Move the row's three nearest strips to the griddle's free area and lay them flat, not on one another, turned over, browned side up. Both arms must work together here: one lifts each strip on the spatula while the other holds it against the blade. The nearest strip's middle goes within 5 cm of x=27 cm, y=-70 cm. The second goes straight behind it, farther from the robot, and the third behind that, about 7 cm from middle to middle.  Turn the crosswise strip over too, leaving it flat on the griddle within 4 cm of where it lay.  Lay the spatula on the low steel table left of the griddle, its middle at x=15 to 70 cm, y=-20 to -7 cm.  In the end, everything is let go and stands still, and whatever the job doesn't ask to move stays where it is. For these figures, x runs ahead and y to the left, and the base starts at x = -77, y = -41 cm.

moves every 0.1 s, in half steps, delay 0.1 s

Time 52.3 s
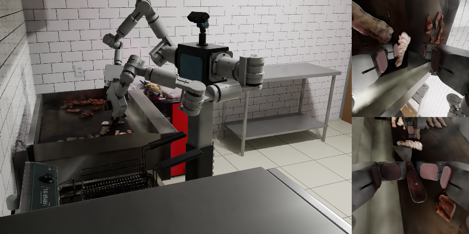C520 R405661744499572430401491492000e451515805 L406662699466567566470426559081e523603619 E500539

R501512488 L498508506
R500506486 L495506507
R500502486 L492502512
R500500486 L488500518
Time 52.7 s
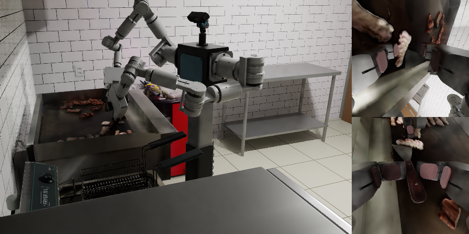C520 R405663741499572430401491492000e448516803 L405664700466567566469426559081e523604620 E500539

R500498493 L485500521
R502498501 L486500527
R501498506e495496514 L495502525
R500500507e494496515 L501500523
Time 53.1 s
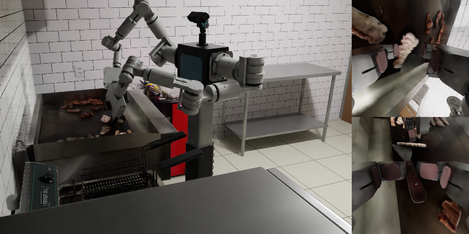C520 R405664740499572431401491492000e449516803 L403664704466567566469426559081e521604624 E500539

L501500513
hold
hold
hold
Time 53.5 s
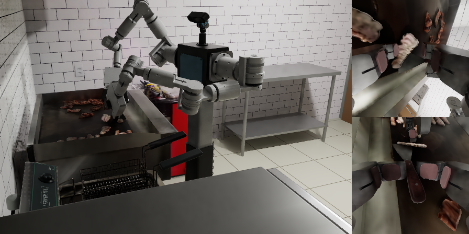C520 R405664741499572431401491492000e449516803 L403664707466567566469426559081e520603625 E500539

hold
R498488499514504490500 L494502498501502498500
R497476498529508479500 L486502495
R492478497530502489500 L486502500
R489484498524498497500 L488504504
